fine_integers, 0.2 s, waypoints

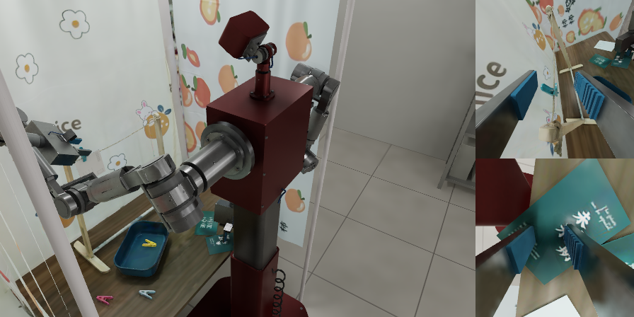R 157 -62 16, -3 24 -97, 98 22 2, 36. L 541 228 493, 17 -79 -59, -90 12 -41, 46. Camera -437 756 1142, 46 -68 -58, -83 -56 0
15669,-6185,1634,-18428,-23090,-2470,3632,54143,22833,49326,14602,-20503,11717,4618

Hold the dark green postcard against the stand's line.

15739,-8350,1295,-18217,-23994,-1627,3640,54137,22826,49335,14597,-20502,11718,4634
